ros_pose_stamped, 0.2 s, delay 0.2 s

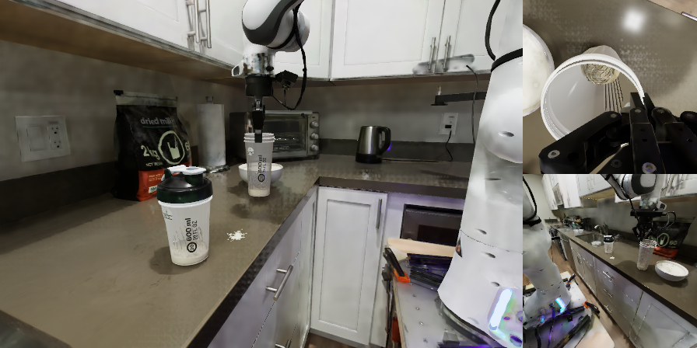R 511 -156 193, 0 1 -100, -35 94 1, 4. Camera 228 524 261, 36 -90 -23, -93 -37 0
pose: {position: {x: 0.5114, y: -0.1564, z: 0.1927}, orientation: {x: -0.175, y: 0.985, z: 0.003, w: 0.002}}
gripper: {position: 0.0044}

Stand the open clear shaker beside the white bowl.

pose: {position: {x: 0.5112, y: -0.1628, z: 0.1933}, orientation: {x: -0.188, y: 0.982, z: -0.002, w: 0.001}}
gripper: {position: 0.0000}
